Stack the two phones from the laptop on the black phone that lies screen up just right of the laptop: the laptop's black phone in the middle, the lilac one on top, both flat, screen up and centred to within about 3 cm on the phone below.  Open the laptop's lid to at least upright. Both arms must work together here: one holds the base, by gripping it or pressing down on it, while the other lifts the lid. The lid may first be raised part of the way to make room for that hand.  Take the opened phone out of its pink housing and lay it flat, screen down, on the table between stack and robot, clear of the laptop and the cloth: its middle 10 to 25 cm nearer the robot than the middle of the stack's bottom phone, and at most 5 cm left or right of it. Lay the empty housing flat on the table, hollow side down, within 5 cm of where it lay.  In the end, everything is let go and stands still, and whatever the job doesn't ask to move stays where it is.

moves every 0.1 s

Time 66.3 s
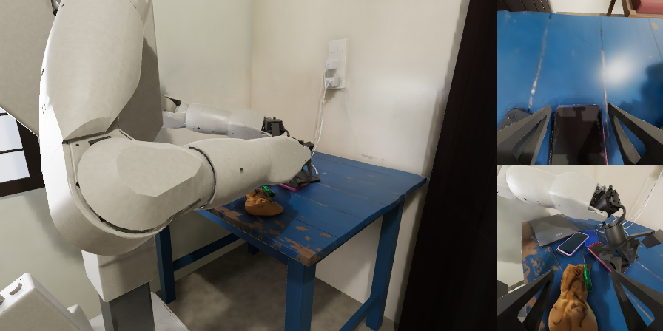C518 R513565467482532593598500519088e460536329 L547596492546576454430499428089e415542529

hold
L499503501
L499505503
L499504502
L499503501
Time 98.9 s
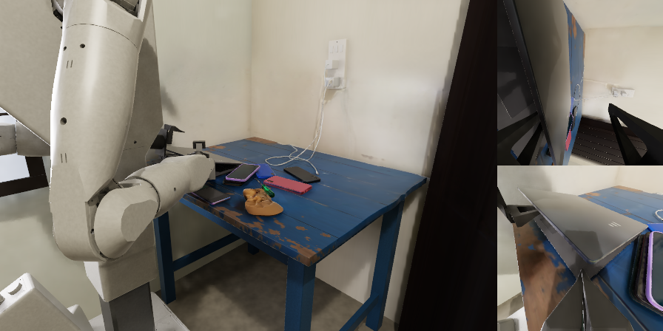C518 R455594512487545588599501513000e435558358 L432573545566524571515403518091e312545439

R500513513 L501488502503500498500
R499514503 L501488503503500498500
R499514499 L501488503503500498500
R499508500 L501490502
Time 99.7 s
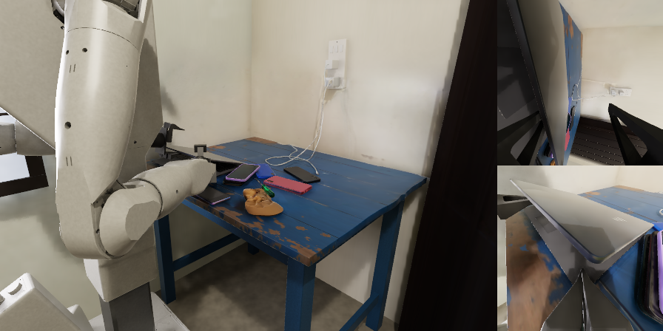C518 R455597514487544589599501514000e435560361 L432571545567522571514402516091e312544439

R499505499
R499504499
R499504499
R499504499
R499504499
R500504499
R500504499
R500504499
R500503499
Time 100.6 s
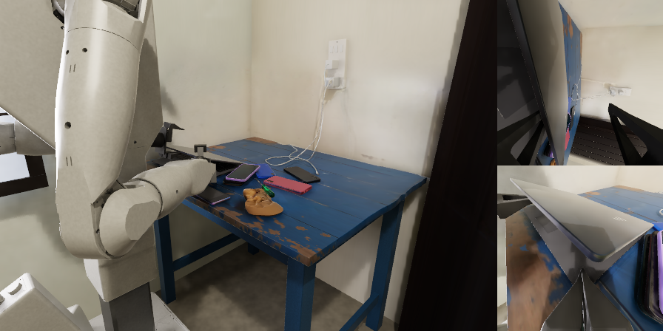C518 R455597514487544589599501514000e435560361 L432570545567521571514402516091e311544440

R500504499
R500504500
R500503500
R499503499 L504490503499501501500
R499504499 L508480507497501502500
R499503499 L514464514497501503500
R499503499 L519454519497501503500
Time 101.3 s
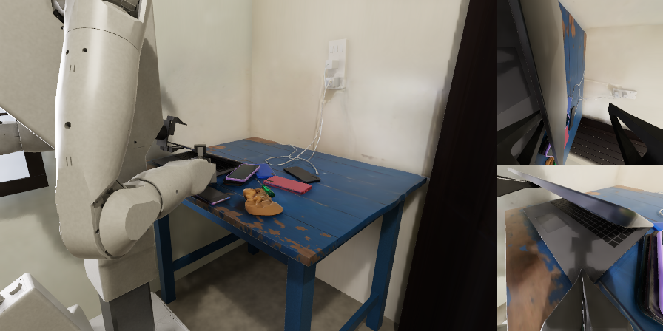C518 R456597514488544589599501513000e435560361 L435564548565531569520405523091e314548444

R499503499 L525449525498501503500
R500503499 L526453526499500502500
R500503499 L519468519e530521522
R500502499 L521472521500501501500
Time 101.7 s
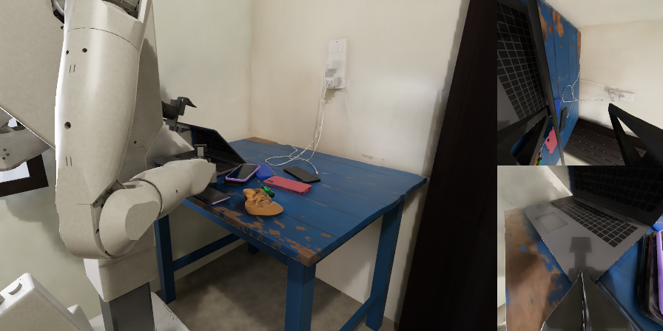C518 R456597514488544589599501513000e435560361 L443549556565535568523406526091e325557456

R499502499 L524474524497501503500
R499502499 L529470530498500502500e550525543
R499503499 L532470533499500501500e553522545
R499502499 L533475534e552518544
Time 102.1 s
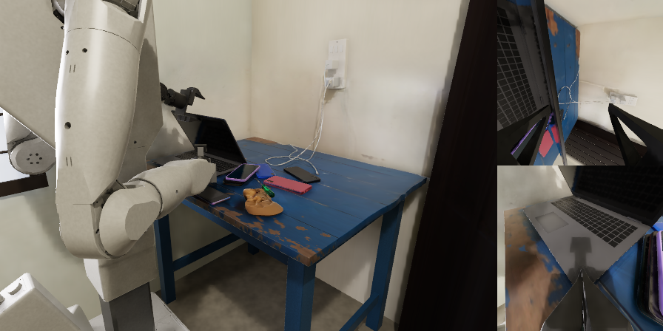C518 R456597514488544589599501513000e435560361 L451541565564539566526408529091e339564468

R499502499 L534479535e550514543
R499502499 L535484536e548510541
R499502499 L535489536e546507538
R500502499 L534495535e542504534
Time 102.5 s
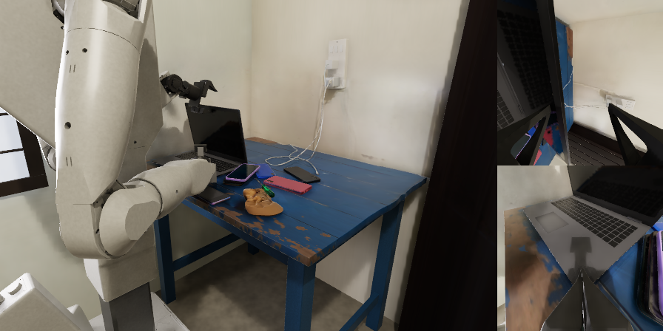C518 R456597514488544589599501513000e435560361 L464534578564538567526408528091e355568482

R499502499 L531500533
R499502499 L530505532
R499502499 L529508531
R499502499 L525509526
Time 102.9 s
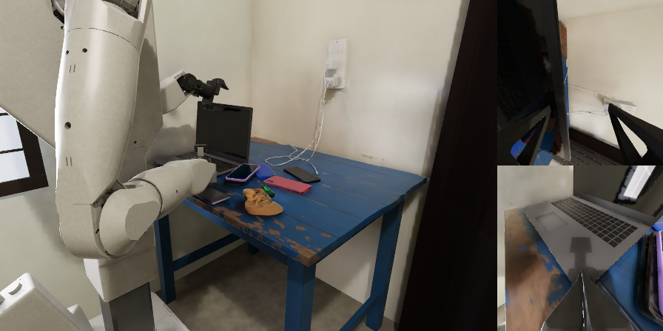C518 R456597514488544589599501513000e435560361 L475534590564537567525407528091e366568492

R500502499 L520510520
R500502499 L511510511
R499502499 L504508504
R499502499 L501508501
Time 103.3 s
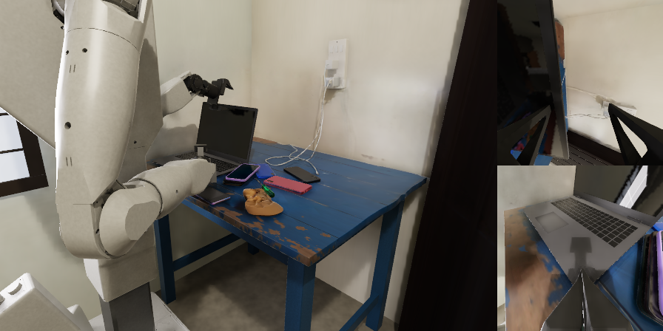C518 R456597514488544589599501513000e435560361 L479534594564536567524407527091e371567496

R499502499 L500510500498501503500
R500502499 L500511500498501503500
R499502499 L500511500498500503500
R500502499 L499509499
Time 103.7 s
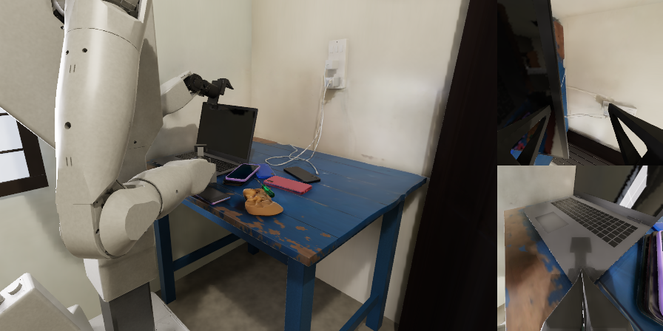C518 R456597514488544589599501513000e435560361 L479533594565536567525407527090e371567496

R500502499 L499508500
R499502499 L500507500
R499502499 L500506500
R499502499 L499504500
R499502499
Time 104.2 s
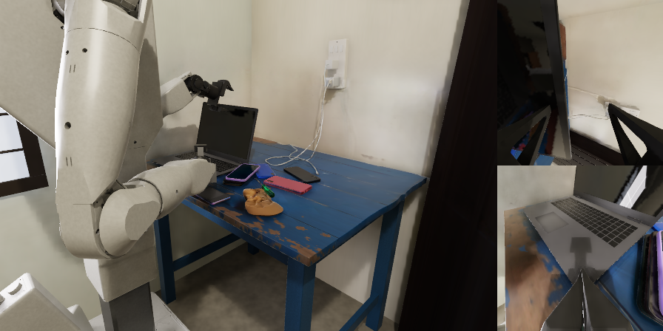C518 R456597514488544589599501513000e435560361 L479535594564538567526408528090e371567496

R500502499
R500502499
R499493499499500500514 L494499493
R499484498499500500505 L487499487
R500468489500499500528 L475500474
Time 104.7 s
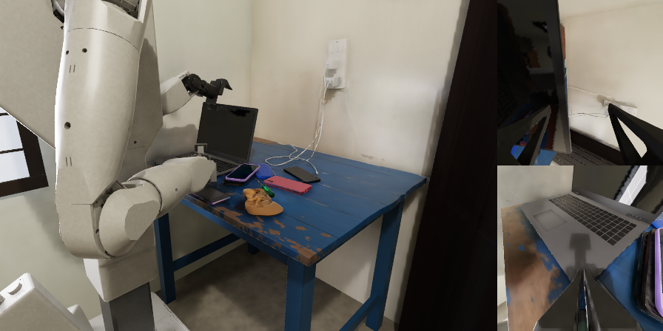C518 R456596513489547587599501512010e435559360 L476534591564537567525407527090e368567493

R501454481503499500525 L466503465
R503454471503499500540 L464504463
R504462466502499500540 L466504466
R499472473502499500540 L474503476
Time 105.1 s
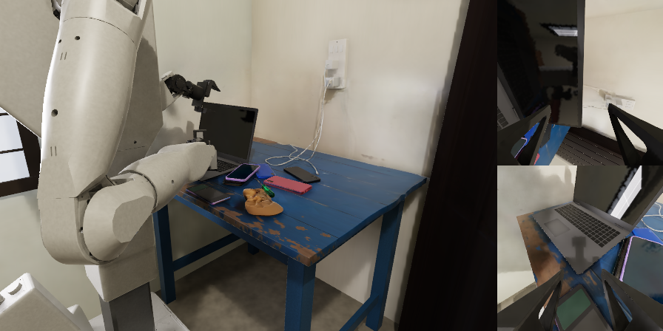C518 R458582502489547588599500512066e436554350 L464535577565538566526407527090e356568482

R497479481502499501530 L481501483
R498485492503499501516 L490501491
R497489499503499501506 L496500498
R498490502503499500500
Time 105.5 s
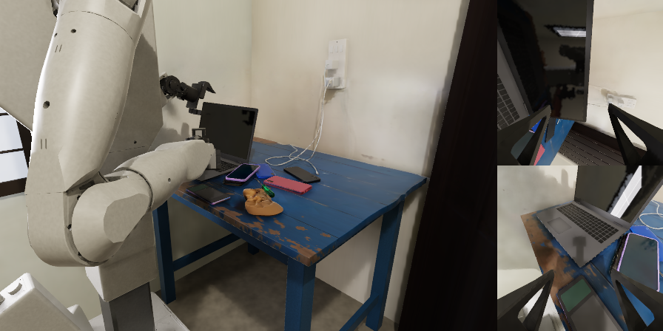C518 R458580498489548587599500512088e436552346 L460536573564539566527408528090e351567478

R498490502
R499490502503499500500
R499490502503499500500
R498493501
R499496501
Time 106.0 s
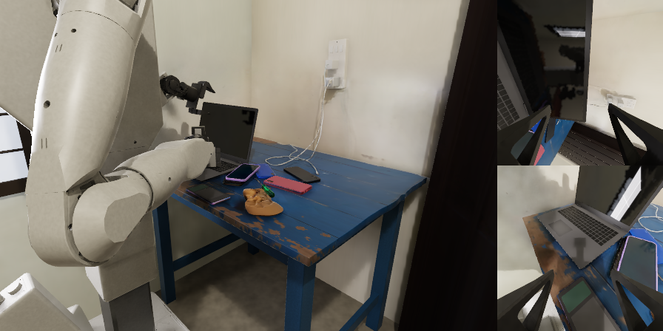C518 R457578499489546588599500513088e436552345 L460536574564539566527408528090e351567478

R500498500
hold
hold
hold
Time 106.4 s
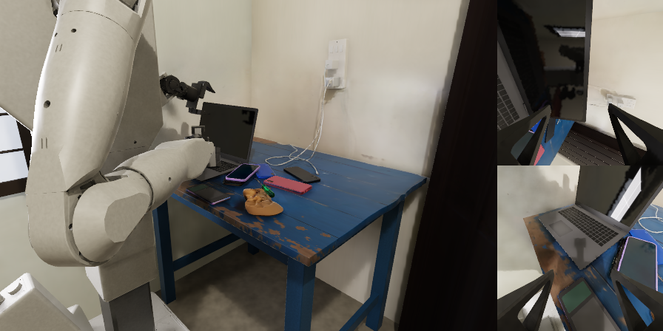C518 R457578499488546588599500513088e436552345 L460536574564539566526408528090e351567478

hold
hold
hold
hold
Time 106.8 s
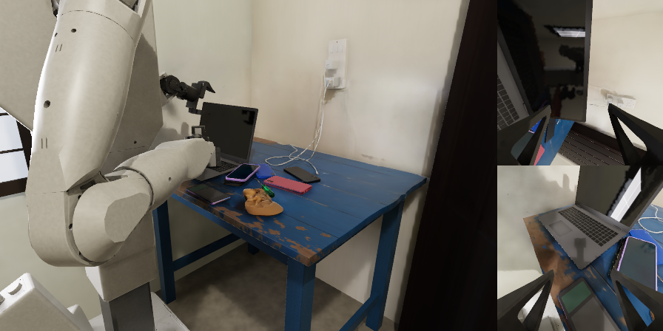C518 R457578499488546588599500513088e436552345 L460536574564539566526408528090e351567478

hold
hold
hold
hold
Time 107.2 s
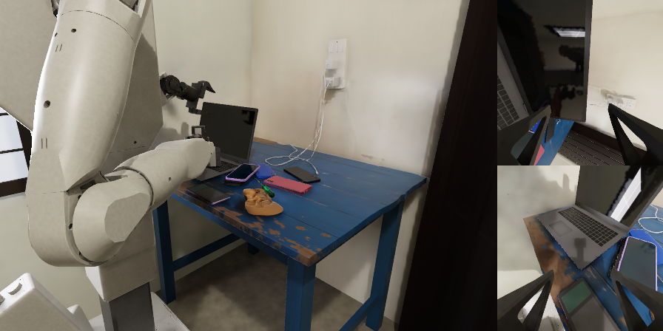C518 R457578499488546588599500513088e436552345 L460536574564539566526408528090e351567478

done
